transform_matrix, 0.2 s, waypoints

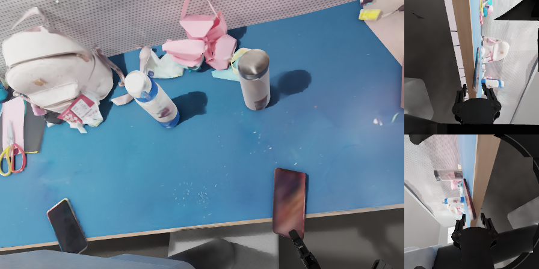R 121 -262 4, 84 51 -18, -15 -11 -98, 48. L 5 335 4, 96 14 -24, 24 3 97, 49. Camera 155 -206 700, 29 25 -92, 8 -97 -24
right matrix: 0.522 -0.150 0.839 0.121 -0.853 -0.108 0.511 -0.262 0.014 -0.983 -0.184 0.004; gripper: 0.048
left matrix: -0.139 0.235 0.962 0.005 0.990 0.027 0.136 0.335 0.006 0.972 -0.237 0.004; gripper: 0.049

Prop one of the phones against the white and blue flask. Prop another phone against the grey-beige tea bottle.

right matrix: 0.522 -0.149 0.840 0.125 -0.853 -0.107 0.511 -0.259 0.014 -0.983 -0.183 0.004
left matrix: -0.129 0.228 0.965 0.010 0.992 0.028 0.126 0.333 0.002 0.973 -0.229 0.003; gripper: 0.048
